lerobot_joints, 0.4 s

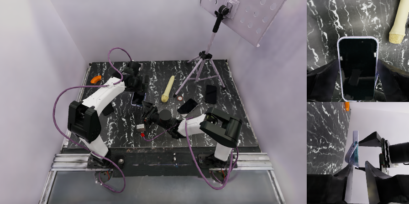R joints 60 104 40 58 4 -92, 281 95 145, 55 83 -12, 2 13 99, 24. L joints -25 100 84 -40 -3 -17, 385 120 144, 53 -20 -82, -16 -98 13, 75. Camera -122 23 851, 51 2 -86, 0 -100 -2
{"right_j1.pos": 60.4, "right_j2.pos": 104.3, "right_j3.pos": 39.8, "right_j4.pos": 58.2, "right_j5.pos": 4.2, "right_j6.pos": -92.2, "right_grip.pos": 27, "left_j1.pos": -25.3, "left_j2.pos": 99.7, "left_j3.pos": 84.3, "left_j4.pos": -40.2, "left_j5.pos": -2.9, "left_j6.pos": -17.4, "left_grip.pos": 83}

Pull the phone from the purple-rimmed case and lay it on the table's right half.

{"right_j1.pos": 60.8, "right_j2.pos": 104.7, "right_j3.pos": 40.4, "right_j4.pos": 58.4, "right_j5.pos": 3.9, "right_j6.pos": -92.0, "right_grip.pos": 27, "left_j1.pos": -25.7, "left_j2.pos": 99.8, "left_j3.pos": 84.5, "left_j4.pos": -40.2, "left_j5.pos": -3.1, "left_j6.pos": -17.8, "left_grip.pos": 38}
